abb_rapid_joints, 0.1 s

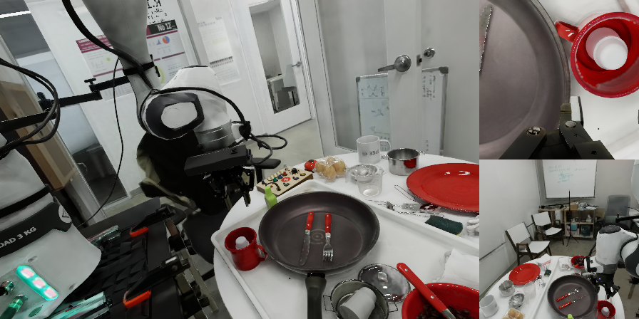R joints 8 24 -1 -154 3 177 -54, 379 46 183, -1 0 -100, -85 52 1, 41. Camera 244 -473 498, 30 89 -35, 87 -40 -28
MoveAbsJ [8.4,23.8,-0.9,-154.4,3.2,177.5,-53.8], vmax, fine, tool0;
g_MoveTo 41.3;

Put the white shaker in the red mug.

MoveAbsJ [10.9,7.4,-4.1,-157.2,1.5,164.3,-52.8], vmax, fine, tool0;
g_MoveTo 42.3;
